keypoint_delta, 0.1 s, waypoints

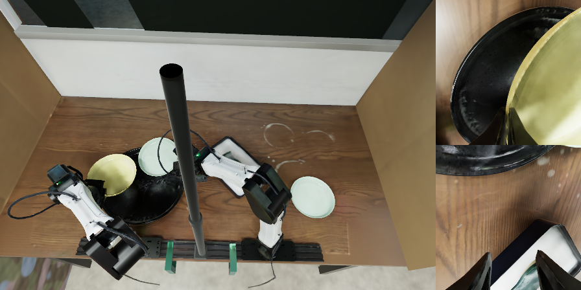R -54 889 458, -4 92 39, -6 -39 92, 40. L -395 854 329, 4 95 32, 8 -33 94, 3. Camera 987, 2 84 55, 100 -3 0

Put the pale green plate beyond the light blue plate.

R447502496512499513460493503 L500500499500502497501499506
